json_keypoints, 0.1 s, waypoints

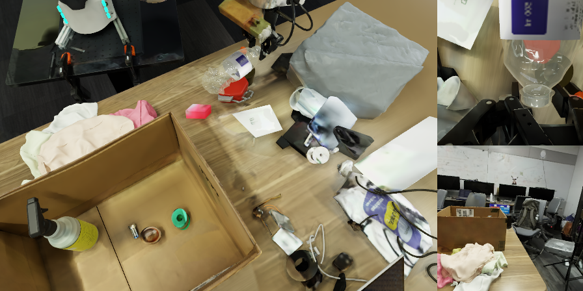R 346 533 195, 2 -1 -100, -84 -54 -2, 37. Camera 931 320 797, -45 8 -89, 17 99 0
{"arm": {"points": [343.3, 533.2, 314.9, 370.0, 547.9, 195.4, 322.0, 517.2, 194.5]}}

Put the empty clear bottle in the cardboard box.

{"arm": {"points": [343.2, 532.1, 316.0, 351.0, 536.3, 195.9, 334.2, 525.4, 196.1]}}
